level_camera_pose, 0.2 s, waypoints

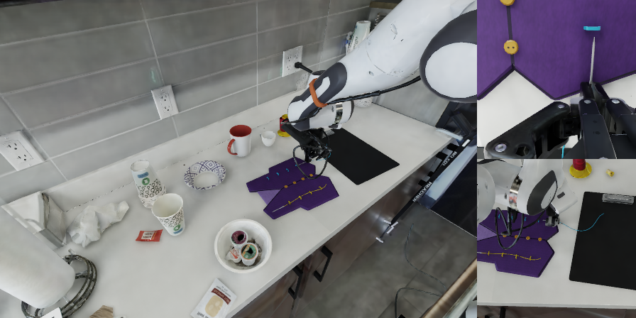R 238 614 692, 0 100 0, -45 1 89, 6. Camera 631, -4 65 76, 100 6 0
R560653423500600500455501589006

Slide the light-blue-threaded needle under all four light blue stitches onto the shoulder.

R559654423500600500454500589006
